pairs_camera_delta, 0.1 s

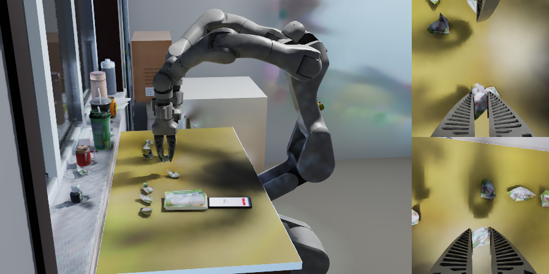R -159 21 2077, -8 94 33, -24 -34 91, 39. L -164 87 1907, 1 92 39, 100 0 -3, 28. Camera 811, 0 -94 -34

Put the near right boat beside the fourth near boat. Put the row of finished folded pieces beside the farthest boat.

R: position x=-20 y=+10 z=-19 rotation rx=-0.1 ry=-0.1 rz=-0.3 grip=-1 | L: position x=-15 y=+5 z=-12 rotation rx=+0.0 ry=-5.5 rz=-2.0 grip=-1
